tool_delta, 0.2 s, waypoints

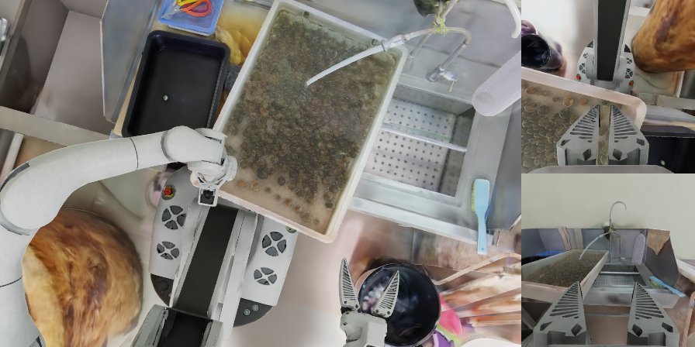R 264 1147 -109, 21 38 90, 97 2 -23, 119. L -114 1253 127, -2 100 -4, -99 -1 15, 24. Camera 1400, 0 99 11, 100 0 0

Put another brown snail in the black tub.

R500500500500500500499 L501499532500499499496
